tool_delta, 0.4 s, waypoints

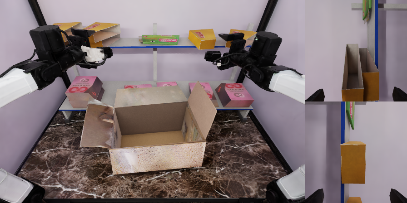R 272 259 651, -41 0 91, 0 -100 0, 87. L -225 231 612, 36 5 93, 0 100 -5, 87. Camera 653, -1 65 76, 100 1 0

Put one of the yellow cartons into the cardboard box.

R500500500500500500499 L461485494506494502499
